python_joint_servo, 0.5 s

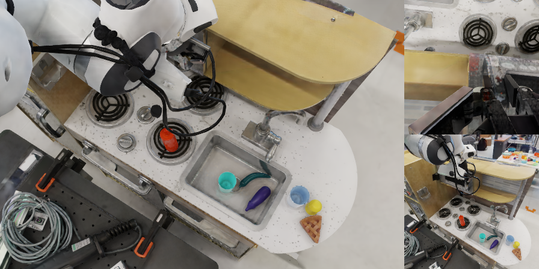R joints 3 16 -2 -126 7 161 -15, 634 10 346, 30 4 -95, -16 99 0, 23. Camera 287 -270 1078, 29 19 -94, 56 -83 0
arm.servo_j([0.056, 0.285, -0.042, -2.201, 0.125, 2.806, -0.254])
arm.gripper.move(0.023)

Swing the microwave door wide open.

arm.servo_j([0.151, 0.085, -0.096, -2.506, 0.000, 2.924, -0.008])
arm.gripper.move(0.000)
